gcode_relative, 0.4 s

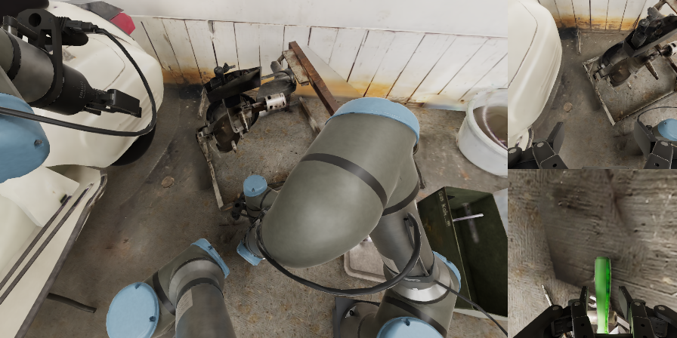R 285 51 27, -23 -2 -97, 96 -15 -23, 43. L 372 340 617, 49 2 -87, 0 -100 -2, 88. Camera 73 0 939, 49 10 -87, 11 -99 -5

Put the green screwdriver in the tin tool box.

T1 G91 G1 X-0.1 Y0.0 Z0.4 A0.0 B0.0 C0.0 S0.0
